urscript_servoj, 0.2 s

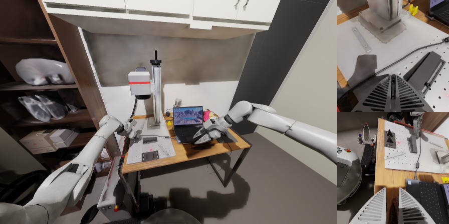R joints -12 -70 -42 -109 13 -10 66, 523 -162 161, 19 55 -82, 93 17 33, 27. L joints 24 27 9 -85 20 60 -59, 667 279 46, 49 -29 -82, -53 -85 -2, 7. Base. Camera 44 24 656, 87 1 -50, 1 -100 0
servoj([-0.2068, -1.2267, -0.7265, -1.8953, 0.2319, -0.1771, 1.1559]) # right
rq_move(197) # right
servoj([0.4225, 0.4679, 0.1570, -1.4836, 0.3405, 1.0521, -1.0368]) # left
rq_move(241) # left
set_base([0.000, 0.000, 0.0000])

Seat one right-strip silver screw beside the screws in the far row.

servoj([0.4235, 0.4753, 0.1657, -1.4789, 0.3052, 1.0485, -1.0125]) # left
rq_move(251) # left
set_base([0.000, 0.000, -0.0002])
